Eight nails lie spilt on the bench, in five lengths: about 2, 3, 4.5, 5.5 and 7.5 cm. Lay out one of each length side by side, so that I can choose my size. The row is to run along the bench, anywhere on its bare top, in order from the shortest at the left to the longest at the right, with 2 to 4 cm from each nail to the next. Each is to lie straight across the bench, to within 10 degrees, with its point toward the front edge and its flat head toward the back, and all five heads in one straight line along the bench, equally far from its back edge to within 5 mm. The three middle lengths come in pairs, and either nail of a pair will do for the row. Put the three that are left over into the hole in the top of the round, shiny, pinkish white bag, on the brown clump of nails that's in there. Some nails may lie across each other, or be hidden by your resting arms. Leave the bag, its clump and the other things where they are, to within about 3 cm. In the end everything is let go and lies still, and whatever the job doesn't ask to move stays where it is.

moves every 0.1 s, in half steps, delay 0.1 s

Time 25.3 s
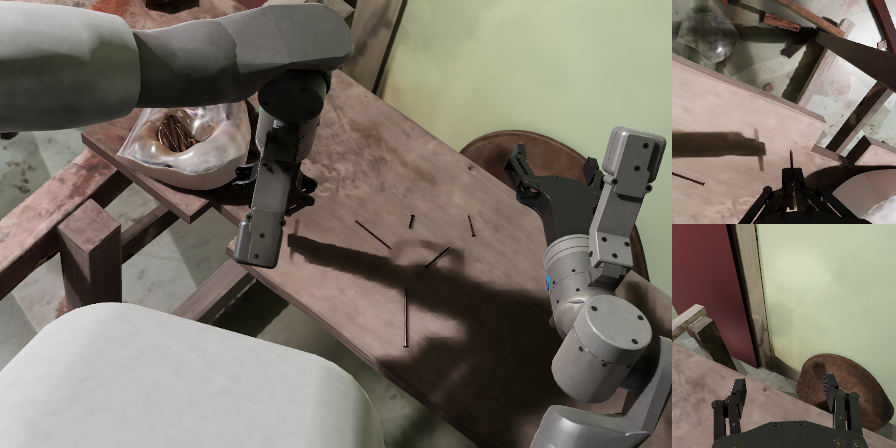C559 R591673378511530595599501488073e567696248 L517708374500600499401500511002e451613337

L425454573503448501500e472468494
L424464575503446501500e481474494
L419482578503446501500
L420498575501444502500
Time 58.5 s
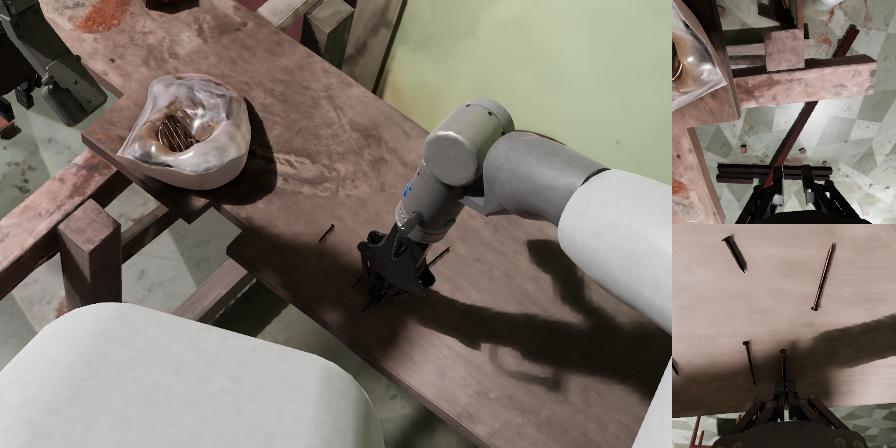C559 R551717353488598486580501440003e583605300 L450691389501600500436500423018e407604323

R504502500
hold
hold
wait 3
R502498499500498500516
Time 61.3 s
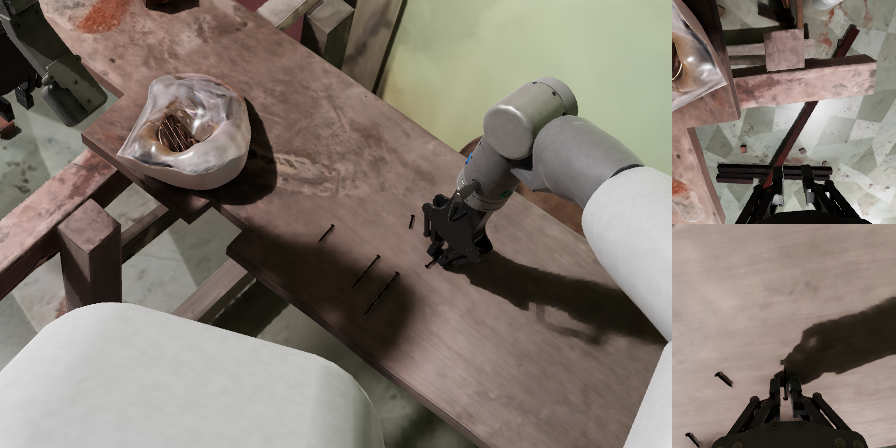C559 R570718367493600494569501427008e584612301 L450691389501600500436500423018e407604323

R499508498498500501495
R498506496
R498506496
R498506496
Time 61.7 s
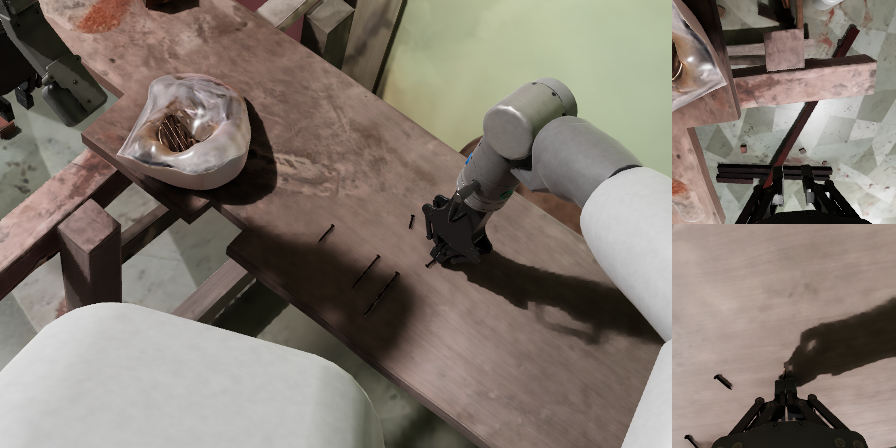C559 R570718367493600494569500427001e584612302 L450691389501600500436500423018e407604323

R498504496
R498500496
R498490496
R498478496
R500470500
R499470503
R499482503
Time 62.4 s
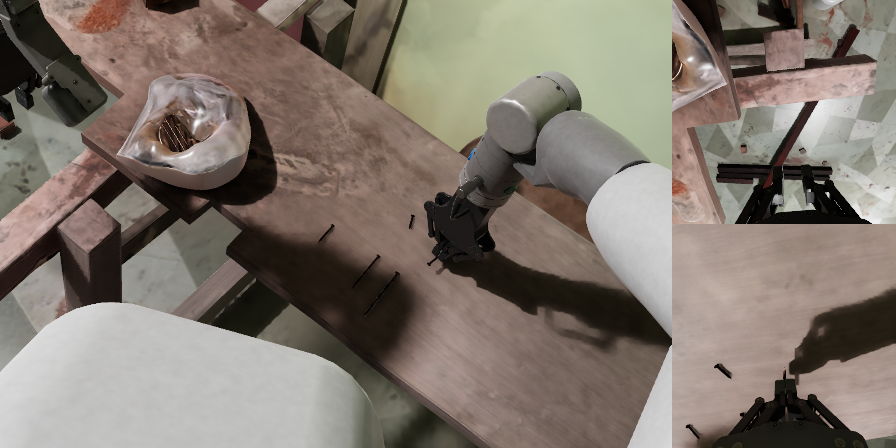C559 R570715367493600493569500427001e585611301 L450691389501600500436500423018e407604323

R499492503
hold
hold
hold
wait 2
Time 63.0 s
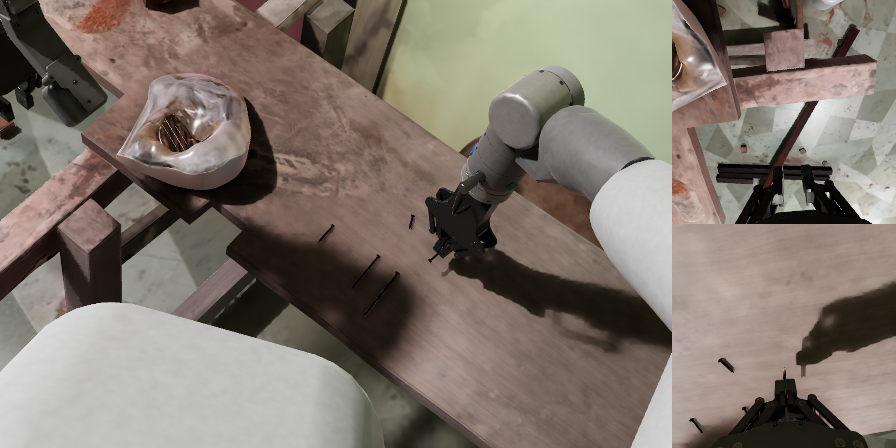C559 R570714367493600493569500427001e585610301 L450691389501600500436500423018e407604323

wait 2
R497498499500510500500
R496496500500518500500
R488492499500536500500
R482490500500552500500
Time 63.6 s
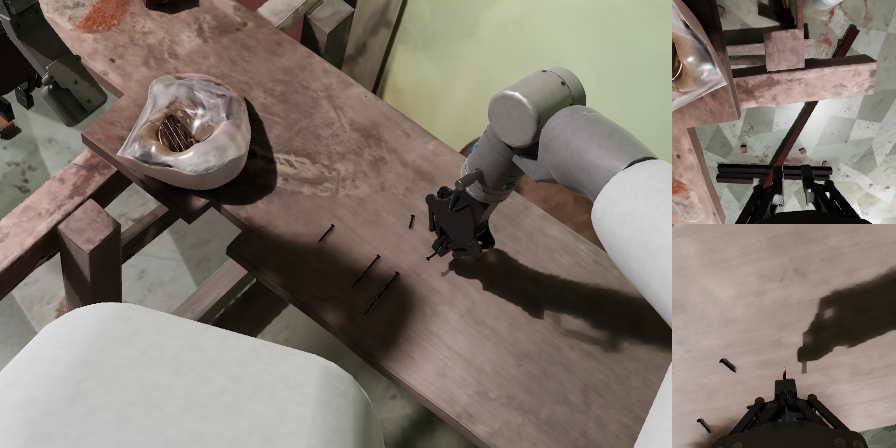C559 R569713367492600494560500420001e585609300 L450691389501600500436500423018e407604323

R479488499499560498500
R478486500499564498500
R477488499500566500500e517498489
R478490500502566499500e523506488
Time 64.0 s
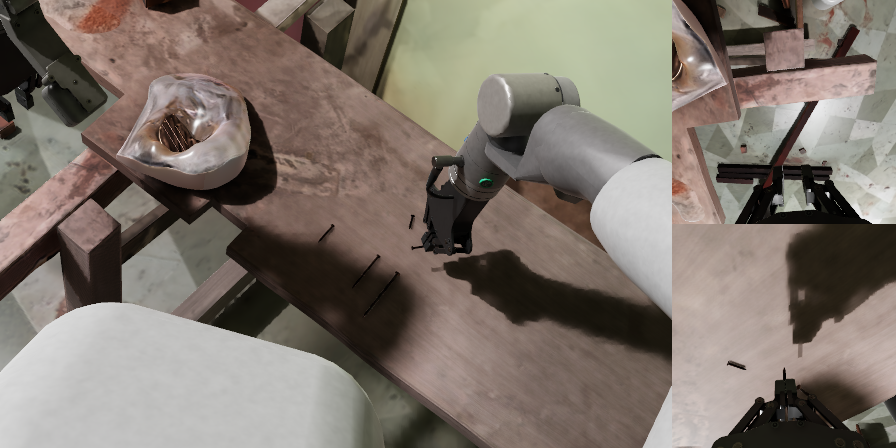C559 R565711367491600498518499402001e586606299 L450691389501600500436500423018e407604323

R472496499501566502500
R470502498501564502500
R476504497500564500500
R475504495498566501500
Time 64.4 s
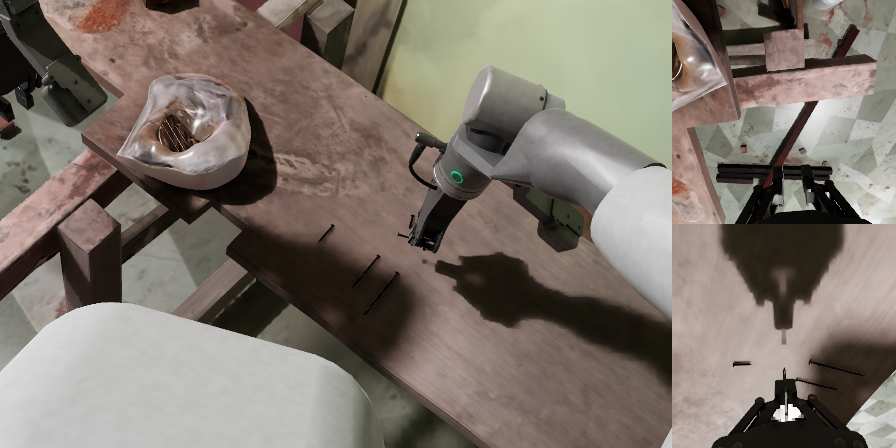C559 R560709367492600504468501405001e589608298 L450691389501600500436500423018e407604323

R476504497498566501500e515534499
R476504497500564500500e518544500
R470506495499564503500
R472506494499564503500
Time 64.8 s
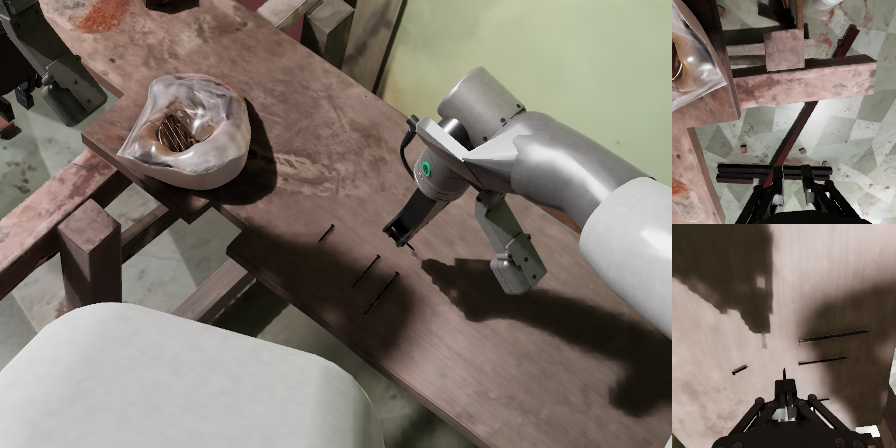C559 R555709368495600508426501433001e591613298 L450691389501600500436500423018e407604323

R472506494499566503500
R477504494497574499500e471468513
R476508492496584497500e459450517
R484506495496592493500e456452518
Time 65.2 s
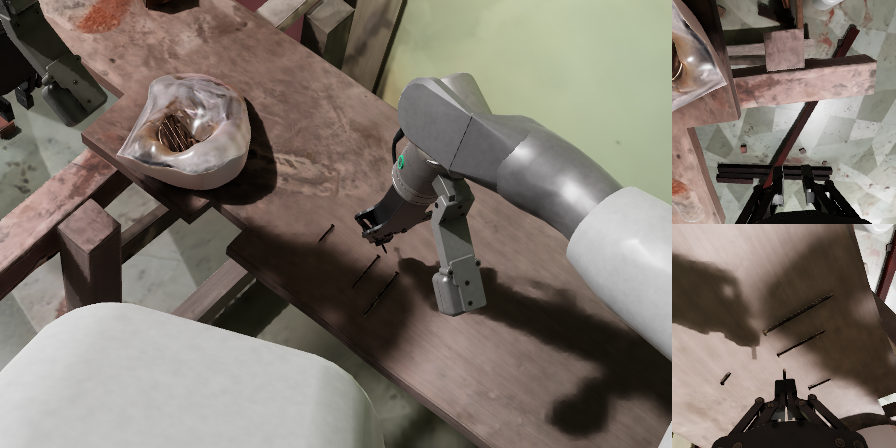C559 R549710368493599510407497464001e591617298 L450691389501600500436500423018e407604323

R489512492494598492500e459468517
R489518488494598492500e465488516
R487522489495588494500
R483522493498568496500
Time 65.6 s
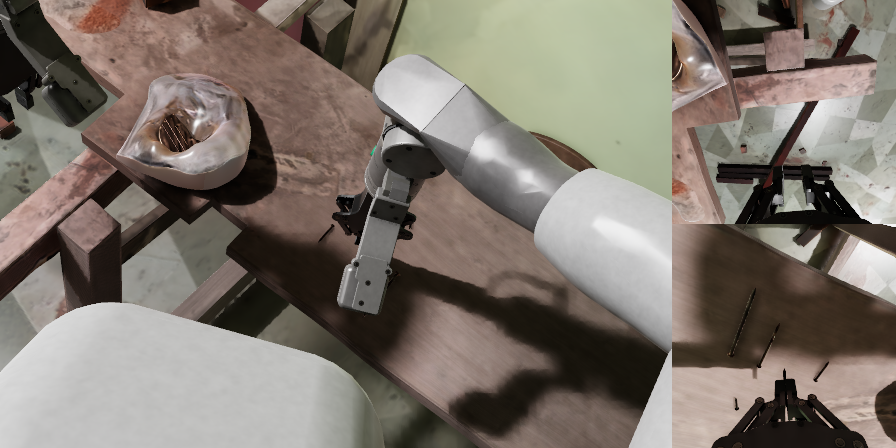C559 R545712367501600509403499526001e585613301 L450691389501600500436500423018e407604323

R485524497499550498500
R486524498500538500500
R493520499500522500500
R498516496497508499500
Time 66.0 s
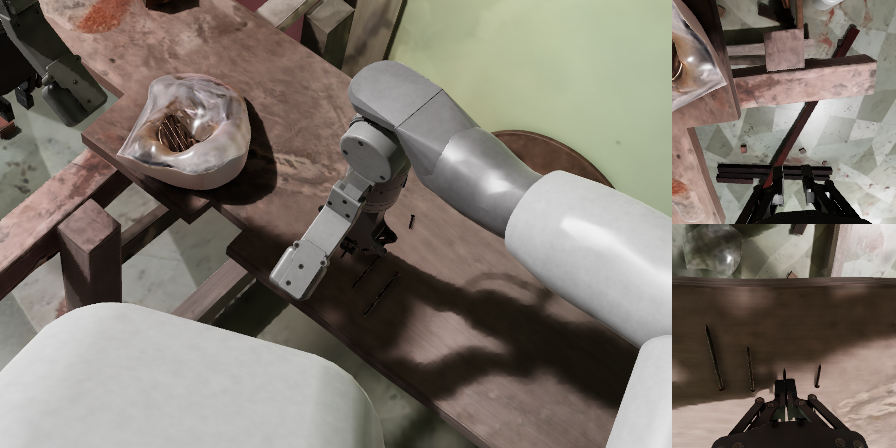C559 R542715367505600508418499557001e582615303 L450691389501600500436500423018e407604323

R501510497
R499506498e494494501
Re494492501
R504500503
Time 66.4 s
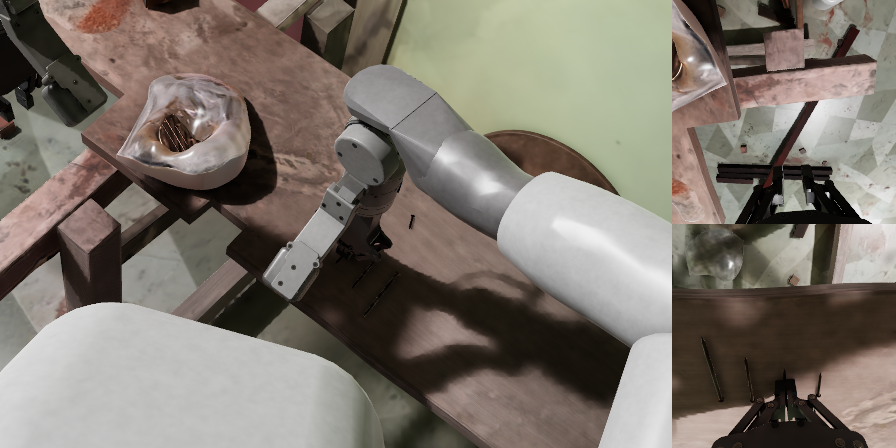C559 R542717366505600507419500559001e581616304 L450691389501600500436500423018e407604323

hold
hold
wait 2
R500500496
R497500495
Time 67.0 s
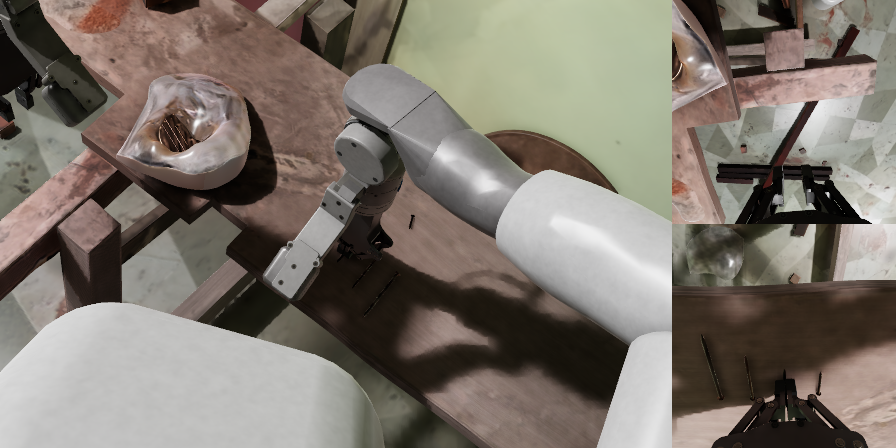C559 R542717367506600507419500559001e580616304 L450691389501600500436500423018e407604323

R498500496
hold
hold
hold
R500498500500500500518
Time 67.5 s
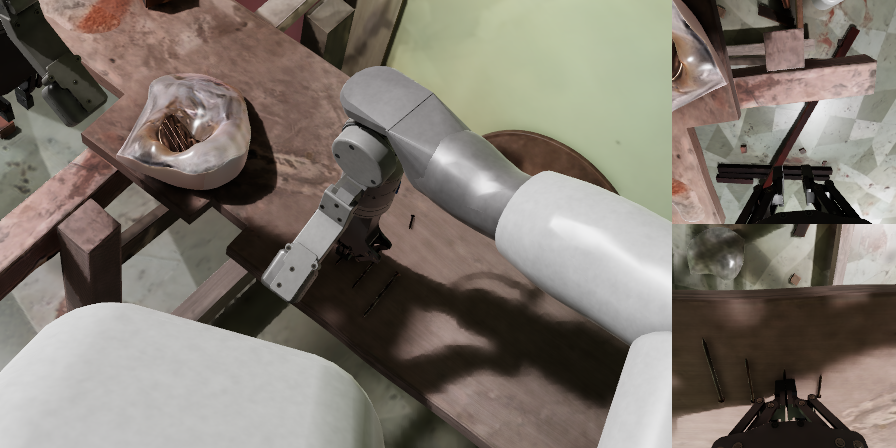C559 R542717366506600507419500559001e580615304 L450691389501600500436500423018e407604323

R500496500500500500518
R503494501500498500513
R505490502
R525484514498488501500
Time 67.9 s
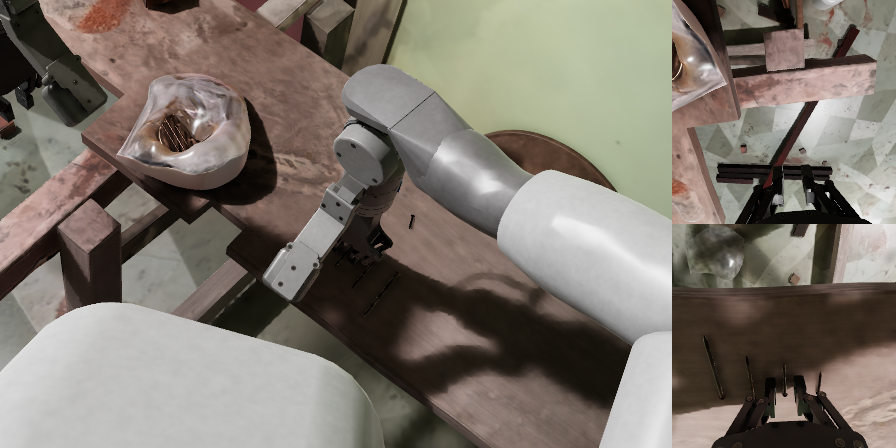C559 R542716366506600507419500559018e581615304 L450691389501600500436500423018e407604323

R543478527496478505500
R572484548496470505500
R588496558493464504500e485530510
R578512547492470502500
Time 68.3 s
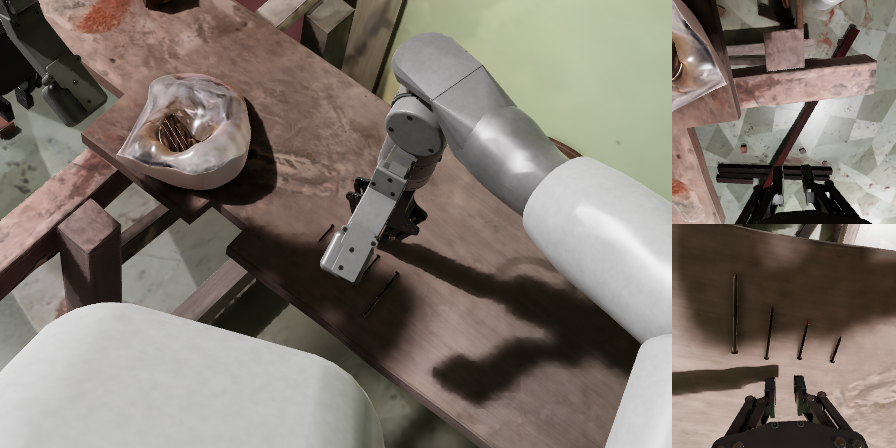C559 R552713373501600504409500541018e581616304 L450691389501600500436500423018e407604323

R560520539494478501500
R532522519496488502500
R513518507
R502510499
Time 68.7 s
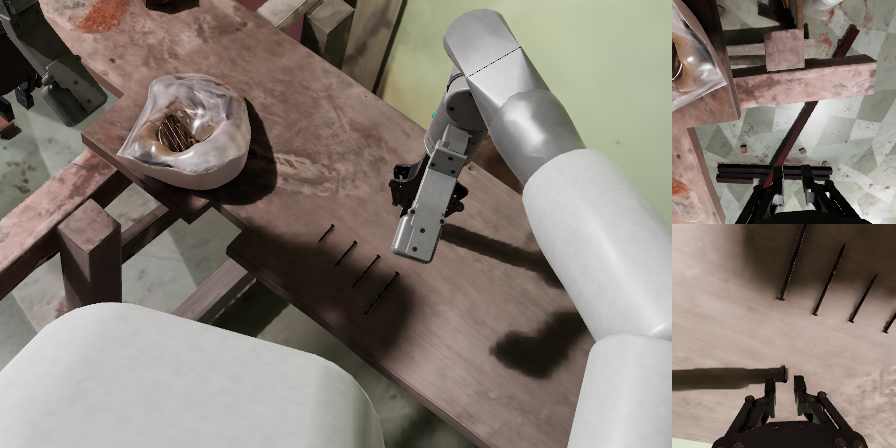C559 R563715379500600501404500528018e576623306 L450691389501600500436500423018e407604323

R499506498
R499504498
hold
hold
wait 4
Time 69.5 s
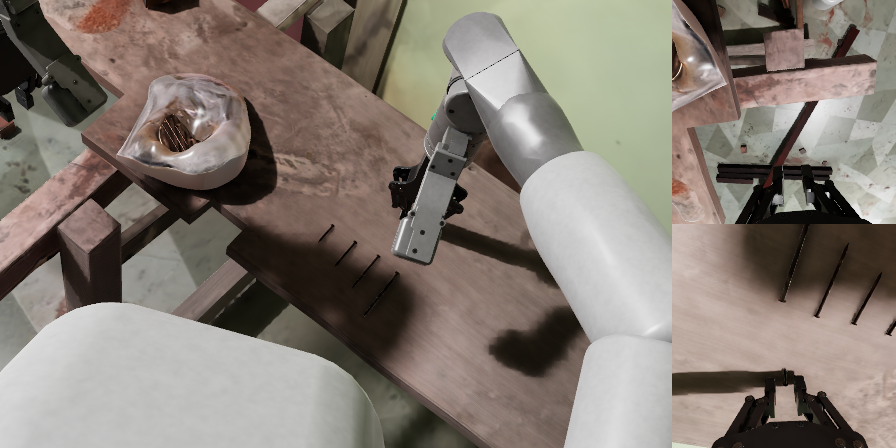C559 R563716379500600501404500528018e576624306 L450691389501600500436500423018e407604323

R500506500499500498495
R499512498499500498495
R499514498500500500494
R500512500500500500495
R501510497500500500495
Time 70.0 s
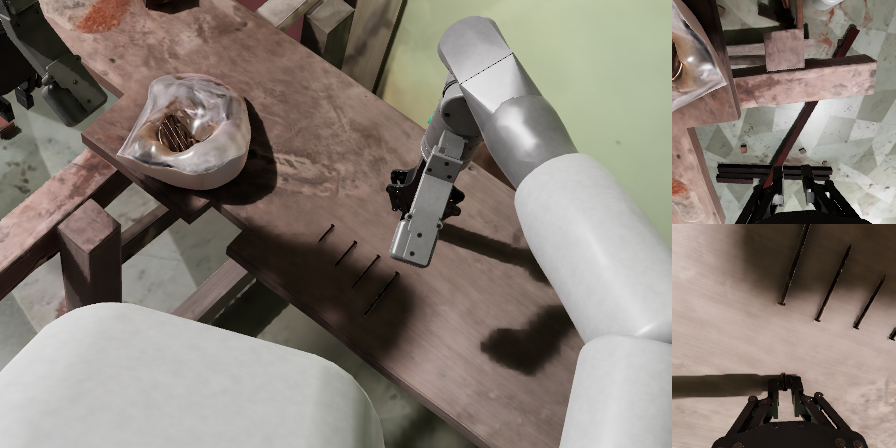C559 R562718380500600501404500528011e575625307 L450691389501600500436500423018e407604323

R503510496500500500495
R504510495497500499495
R504508495
R503508496
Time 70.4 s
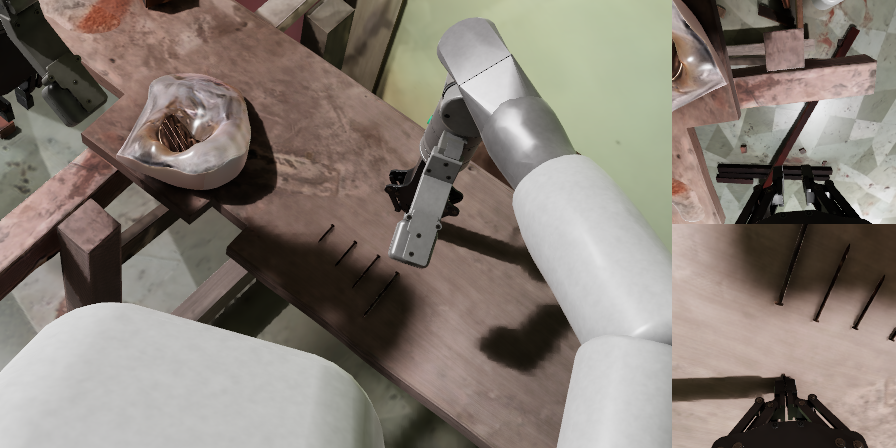C559 R562718380500600501404499527002e575626307 L450691389501600500436500423018e407604323

R503508496
R504504495
R503502494500500500507
R502490495
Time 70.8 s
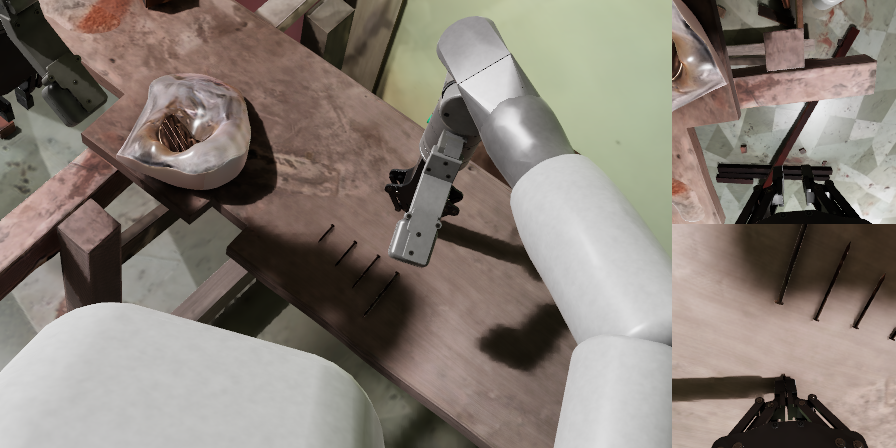C559 R562718380500600501404499528002e574626307 L450691389501600500436500423018e407604323

R503480496
R501472502
R500468504
R499478503
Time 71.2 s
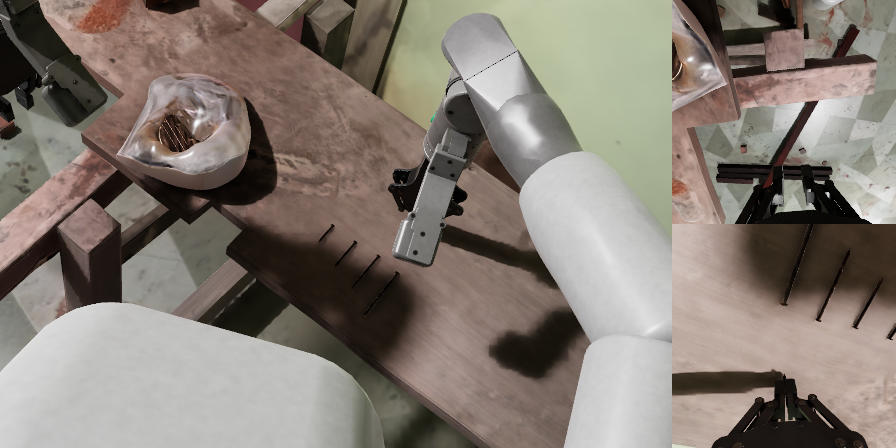C559 R563716379500600500404500527002e576624306 L450691389501600500436500423018e407604323

R497488504e505504497
R499494503e504508498
R495498503
R499496503
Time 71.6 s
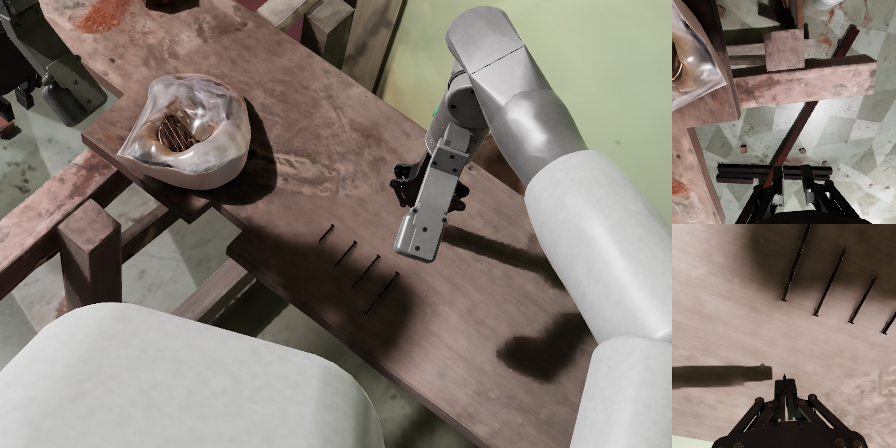C559 R563714379500600500404500527002e577624306 L450691389501600500436500423018e407604323

R499496503
R498496501
R499496503
hold
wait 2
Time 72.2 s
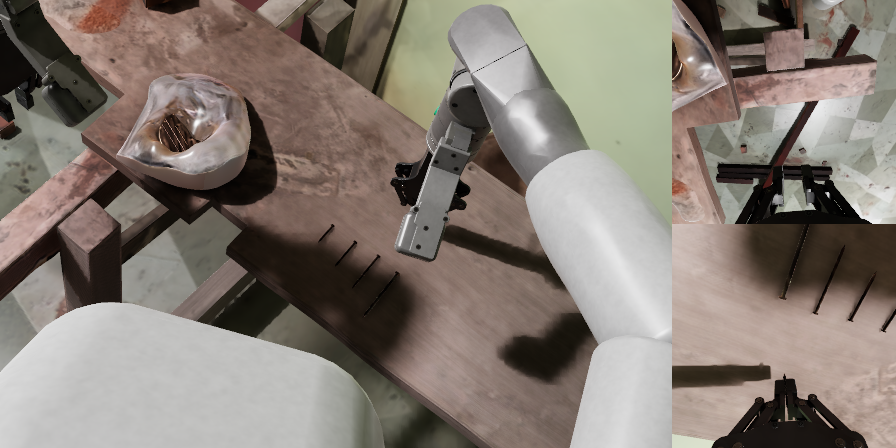C559 R563714379500600501404500527002e577624306 L450691389501600500436500423018e407604323

hold
R484498499500506500500
R470498500500510500500
R436496499500518500500
R411496499500526500500
